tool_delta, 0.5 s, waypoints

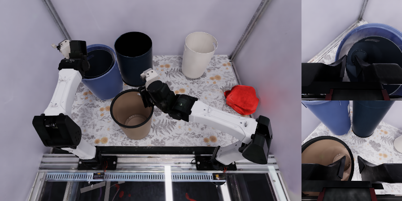R -30 614 392, -49 47 73, 83 1 56, 43. L -376 597 542, -55 57 61, 70 -7 71, 28. Camera 858, -2 86 51, 100 2 0

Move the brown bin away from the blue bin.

R499502501499500501499 L490497498500496501499
